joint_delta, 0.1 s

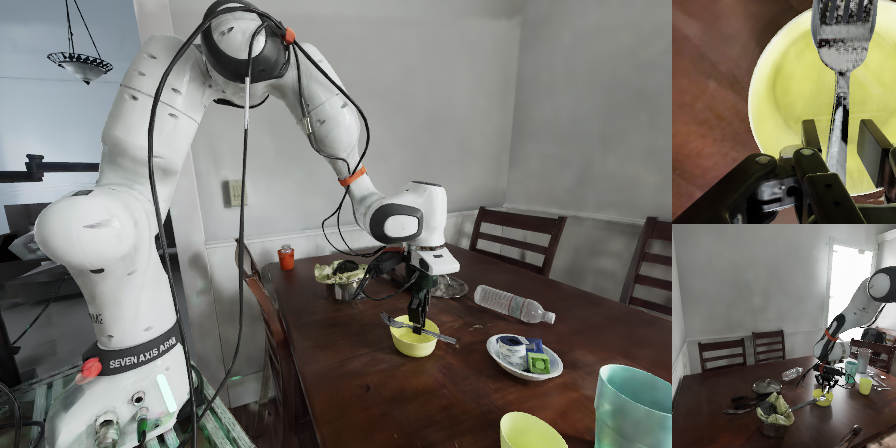R joints -22 27 -6 -123 10 149 41, 492 -273 67, 0 3 -100, 97 23 0, 29. Camera -48 -542 458, 69 69 -22, 70 -71 -4

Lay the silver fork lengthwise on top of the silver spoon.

R502477496503494470504511
